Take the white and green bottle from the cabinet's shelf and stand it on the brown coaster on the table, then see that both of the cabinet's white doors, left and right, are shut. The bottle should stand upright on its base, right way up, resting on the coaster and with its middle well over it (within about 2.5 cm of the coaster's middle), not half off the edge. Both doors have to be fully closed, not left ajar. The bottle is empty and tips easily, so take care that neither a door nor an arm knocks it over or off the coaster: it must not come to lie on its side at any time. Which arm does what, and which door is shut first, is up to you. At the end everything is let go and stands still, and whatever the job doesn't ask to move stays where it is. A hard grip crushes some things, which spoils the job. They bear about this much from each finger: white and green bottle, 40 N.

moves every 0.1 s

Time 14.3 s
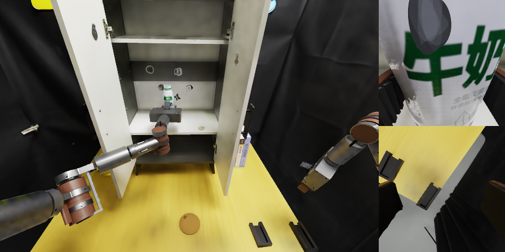C530 R613628359499596527577484561072e656613306 L472591452502510599600500498061e411598331 E500530

L505499455501504499500
L506499447500505499500
L506502445499506500500
L506501444500506500500
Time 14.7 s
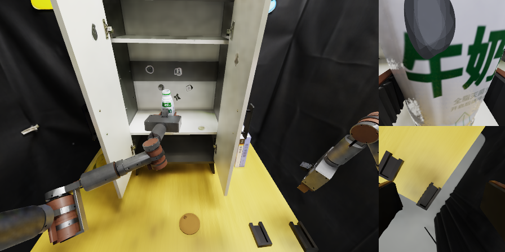C531 R613628359499596527577484561072e656613306 L474590430509510599600500490061e402611326 E500530

L505504443500505500500e490533479
L506506441500506500500e495535475
L504513443499505500500
L504513444500505499500
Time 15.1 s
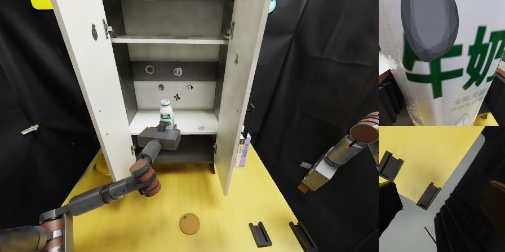C531 R613628359499596527577484561072e656613306 L476593404517511598598500483061e398625316 E500530

L504519445500506500500
L504522445499506500500e499539459
L503527448499506500500e501542450
L501534450499505499500
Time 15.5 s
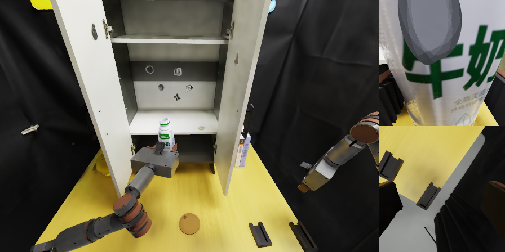C531 R613628359499596527577484561072e656613306 L477603381526510596597500474061e396639300 E500530

L502535449499505500500
L502534450499505501500e489529447
L504538453499505500500e490529439
L505544456498505500500
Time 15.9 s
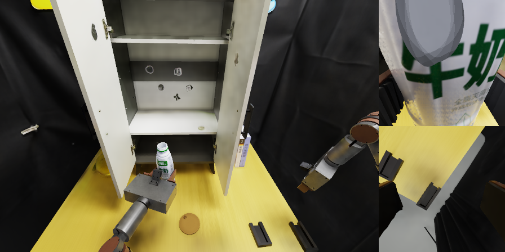C531 R613628359499596527577484561072e656613306 L478616363531510594595500468061e391650281 E500530

L513547468499506500500
L518551478500505500500e492511458
L522552494500505501500e502509465
L526552508499505500500
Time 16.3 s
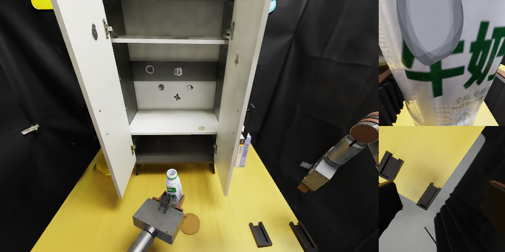C531 R613628359499596527577484561072e656613306 L487640353541511590591499459061e387655265 E500530

L526549514499504501500
L525547515500504501500e514500498
L521543510500504501500e514501493
L516538506500504501500
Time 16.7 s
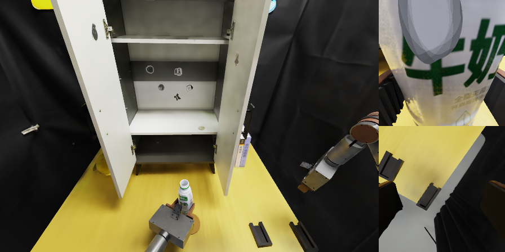C531 R613628359499596527577484561072e656613306 L497660358547511588588499453061e391655266 E500530

L512532501500503500500
L509529498500502500500e507500498
L506521497e506501493
L503514498500501501500
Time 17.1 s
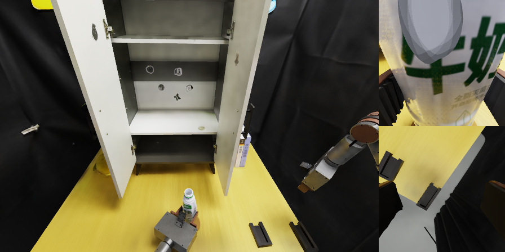C531 R613628359499596527577484561072e656613306 L501670358549510586587499450061e393655266 E500530

L502507498
hold
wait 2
L500500500
L500501500
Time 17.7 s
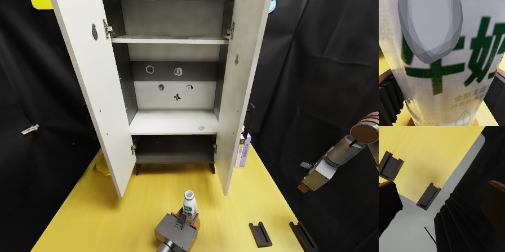C531 R613628359499596527577484561072e656613306 L501672357550511586587500450061e393655266 E500530

L500502500
L500502500
L500502500e503501491
L500502500e504501490
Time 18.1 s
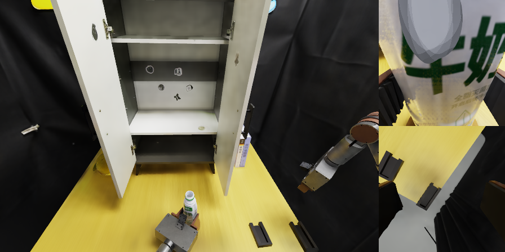C531 R613628359499596527577484561072e656613306 L501673357550511586586500449061e394655265 E500530

hold
L500501500
L500502500
L500502500
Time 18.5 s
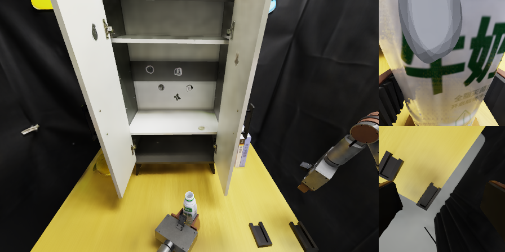C531 R613628359499596527577484561072e656613306 L501674357550511586586500450061e394655264 E500530

L500502500
L500502500
L500502500
L500502500
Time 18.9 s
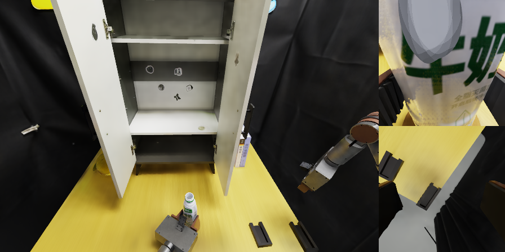C531 R613628359499596527577484561072e656613306 L501675357550512586586500449061e394655264 E500530

L500503500
L500502500
L500502500e502500495
L500502500e502500495
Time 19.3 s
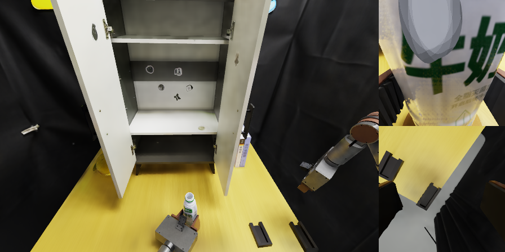C531 R613628359499596527577484561072e656613306 L501675357550511586586500450061e395655264 E500530

L499502501
L500502500
L500502500
L500502500
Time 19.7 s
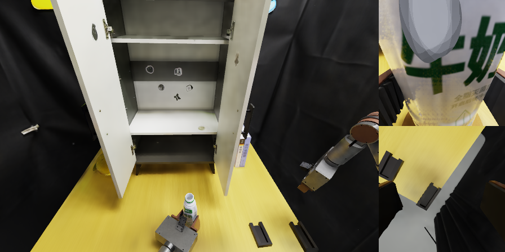C531 R613628359499596527577484561072e656613306 L501676357550510586586500450061e395655263 E500530

L500500500
L500500500
hold
hold
L500500500500500500514
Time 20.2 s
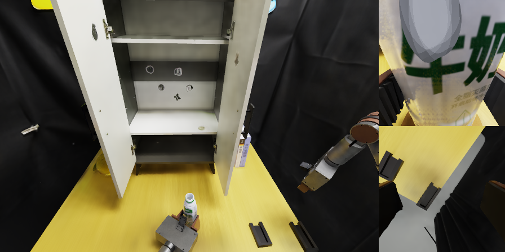C531 R613628359499596527577484561072e656613306 L501676357550510586586500450065e395655264 E500530

L500500500500500500511
hold
hold
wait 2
L495498491
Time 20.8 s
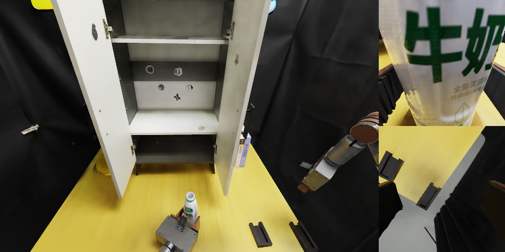C531 R613628359499596527577484561072e657613306 L501676357550510586586500450072e394655263 E500530

L490497482
Re513487498 L486498476
Re517483498 L484498472
R494500503502499502495 L476497473500500500495
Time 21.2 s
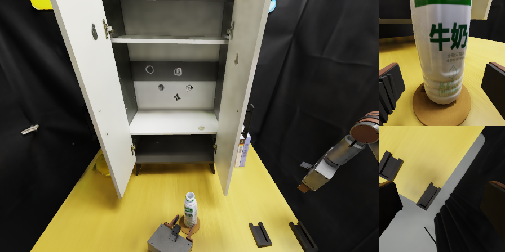C531 R612628359498596527577484561071e659611306 L494675347550511586587499450071e387656255 E500530

R482501507503497506495 L468495476500499500495
R476503508504496508491 L458494489500497500491
R473503510505495509491e506500494 L450495502500496500491
R469504511505494510491e505502494 L446494506500496501491
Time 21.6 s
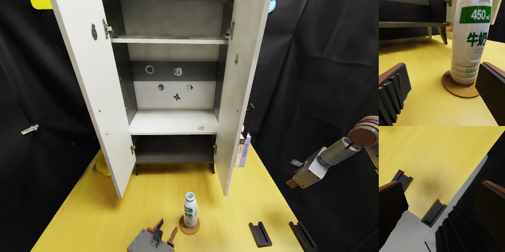C531 R603629363486593533575488565062e658613305 L479672343547510588588500453061e374655248 E500530

R466504513506494511491 L443493507500495501491
R464504512506494512491 L442492507500495500491
R463504512506494512491 L443492507500495500491
R463504512507494512491 L442493507500495501491e455479505
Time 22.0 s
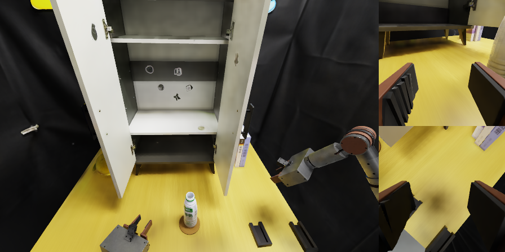C531 R589631370468586541570492571048e654620302 L454669346540510591591500460047e357649245 E500530

R462504513507494513491 L442492506500496501491e453475508
R462505511505493513491 L443492506501496501491
R462504511506493512491 L444492507501495500491
R463503511506494512491 L444490512500495501491
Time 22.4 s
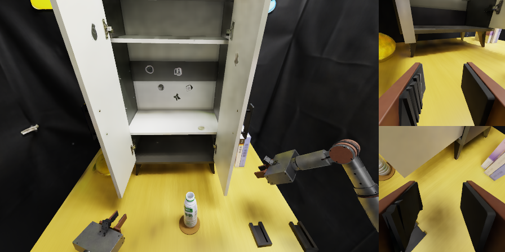C531 R573632376450573546564495577035e647629297 L429665349533510594594499467034e338639246 E500530

R464503510505494512491 L446488515500495501491e463468512
R467502509505494511491 L461483528501496500491e475476522
R470502507504495510491 L476479540500497501491
R473501507503496509491 L491478540501496501491
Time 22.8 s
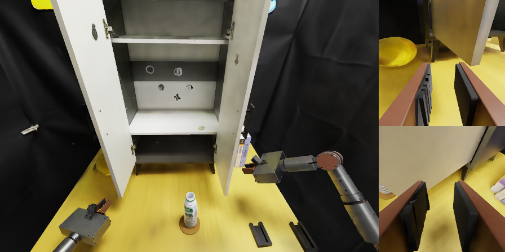C531 R559633382435559548558497582021e639636294 L410658363525510596597501475018e328630254 E500530

R476501506503496508491 L502481537501496500491
R479500505502496507491 L505483531500497499492
R481500504501497507493 L505486525501498499494
R489498502501498505495 L503492513
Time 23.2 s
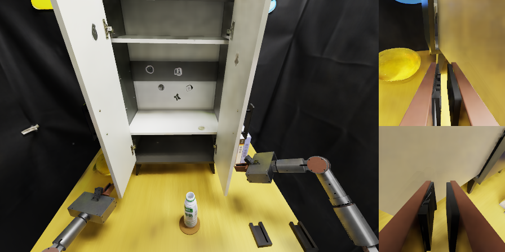C531 R552634385428551547554498584008e633639292 L412651375521508597598500479006e332632261 E500530

R496498499 L501497503e500498507
R498498499 Le499497505
R498498499
R497498498
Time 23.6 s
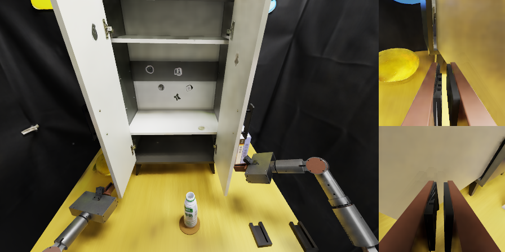C531 R551634385427550547553499585005e633639292 L413651375522509597598500478005e333632263 E500530

R498498499
hold
hold
hold
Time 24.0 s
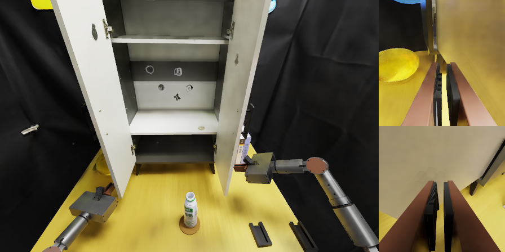C531 R551634385427550546553499585005e634639292 L413651375522509597598500478005e333633263 E500530

hold
R491499499 L509500501499499500500
R483499498 L518500501
R477496499499503500500 L525492502
R473494499499505500500 L528486504500501500500
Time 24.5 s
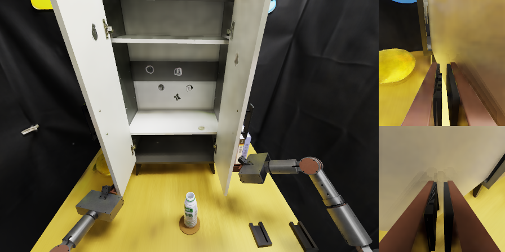C531 R544634385429551548556500583005e628639294 L420650377520510597598501479005e339637266 E500530

R469491502501507500500 L532479507
R465489504501508500500 L535475510500502500500
R462488508500508500500 L537471515e525505531
R460487511500509501500 L537469518501502499500
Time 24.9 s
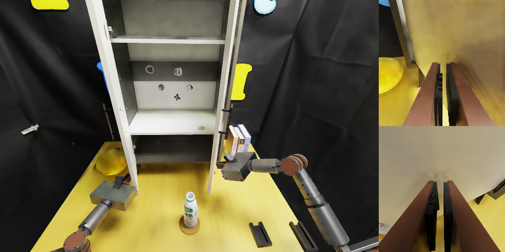C531 R529631388436552557567500575005e614640296 L434641382522511597597501478004e349640275 E500530

R462486515501510501500 L537467522
R464485519501510500500 L534467525500502500500
R500500500500500500500 L500500500500500500500 B500500500
R500500500500500500500 L500500500500500500500
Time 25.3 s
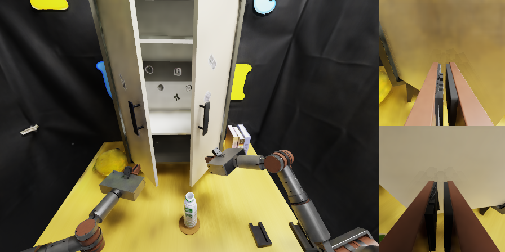C531 R521627391440550563572500569004e602639298 L441635386524511597597501476004e355641282 E500530

R494500507500504499500 L509495508
R493495501 L507491504
hold
hold
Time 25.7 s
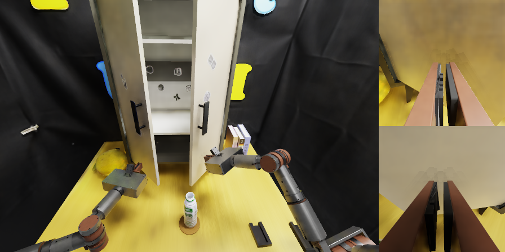C531 R518627392441550564573499568004e600638299 L443633388524511596597501476004e357640285 E500530

hold
R497498503 L503496505
R494496506500498500500 L507491511502500499500
R494495506 L508490511
R495496505 L506493510501501499500
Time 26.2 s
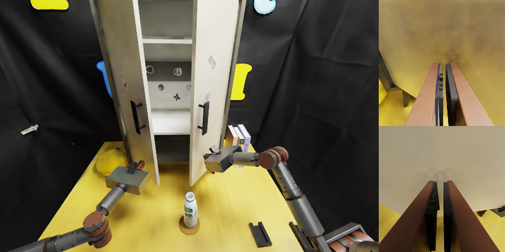C531 R517626394441551563573500569004e599637301 L446631391525510596597500475004e360640287 E500530

R492498506500501501500 L508496510
R488498509500503501500 L509499511
R485498511500505500500 L511498514
R484498513500506500500 L513498516
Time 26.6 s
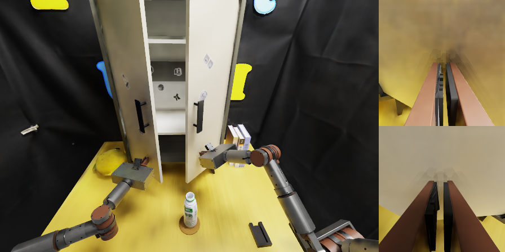C531 R513626398444550566576500565004e594635302 L449631396525509596597500475004e363640291 E500530

R483498515500506500500 L513498518500501500500
R483497517500507500500 L512498520
R485497518500507500500 L511498521500501500500
R486497518500507500500 L510498522
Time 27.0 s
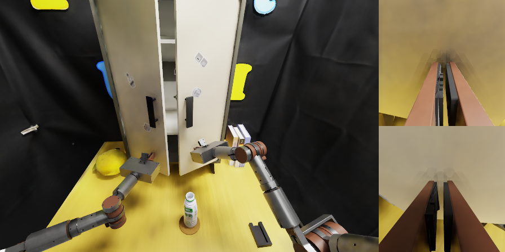C530 R506625407453551572583499555004e582631303 L455631405527510596596500473004e369637297 E500530

R487497518500507501500 L508498522501501500500
R489497519500507501500 L506498522
R491498519500507500500 L504498520500501500500
R492497518501507500500 L503498518
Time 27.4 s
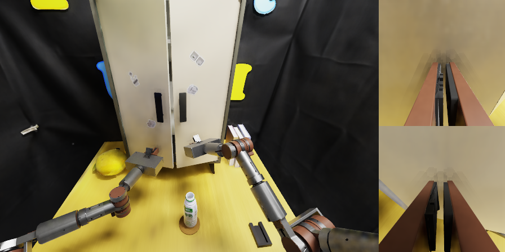C530 R502625415461550577589499546004e574625305 L458631414529509595596500471004e372635303 E500530

R493497516500506500500e495485511 L501498517
R495499514499505500500e499485514 L501498515500501500500
R497497511501503499500 L501498511
R498498508501502500500 L500498508
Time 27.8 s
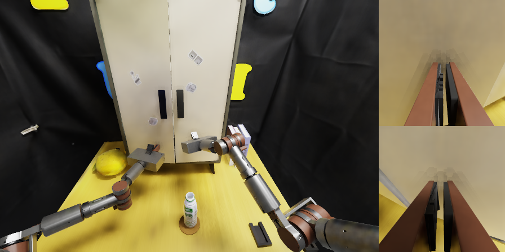C530 R500625421466550580592499540004e571620309 L458630420530509595595500470004e374633305 E500530

R499499504 L500499504
Re503497504
R503497491e508503501 L497498491
R506496483 L493497483
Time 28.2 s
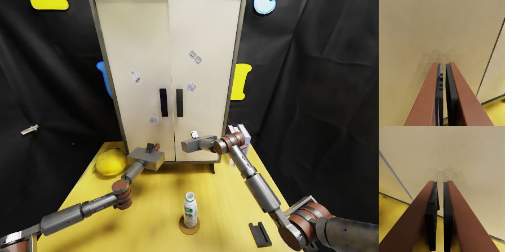C530 R501623419466549580592500539004e573621309 L458628418530509595596499470004e373633305 E500530

R509495475500500500540 L491495474500501500540
R511494468500500500540 L489494467500501500540
R511494467500500500540e517516491 L489496467500500501540
R511494468500500500528e517513493 L490495468500500500528
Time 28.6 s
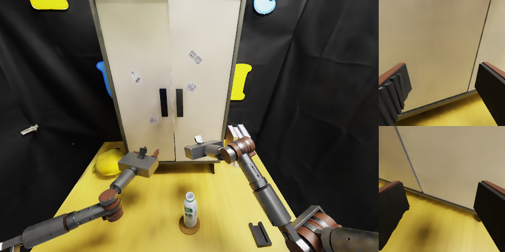C531 R505621406467550580592500539065e577628304 L453626405530508595596500470065e365635299 E500530

R509496478500500500512 L493496477500500500512
R505497486 L495499485
R502498493 L498498493
hold
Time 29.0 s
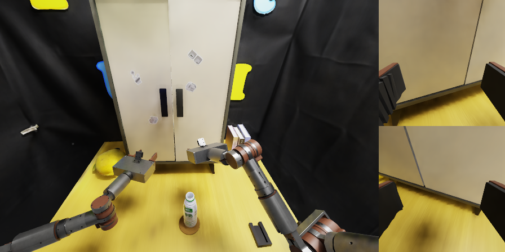C531 R507620401466550580592500539072e580630302 L451626400529509595596500470071e362636296 E500530

hold
hold
hold
hold
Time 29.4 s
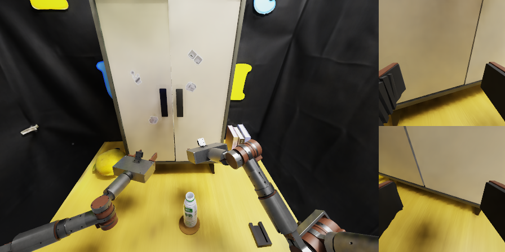C531 R507620401466550580592500539072e580630302 L451626400529509595596500470071e362636296 E500530

hold
hold
hold
hold
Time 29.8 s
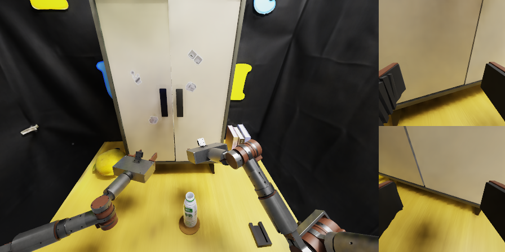C531 R507620400466550580592500539072e580630302 L451626400529509595596500470071e362636296 E500530

hold
hold
hold
hold
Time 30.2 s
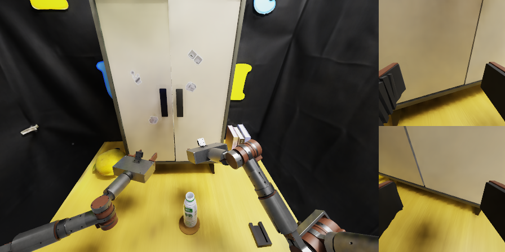C531 R507620400466550580592500539072e580630302 L451626400529509595596500470071e362636296 E500530

done
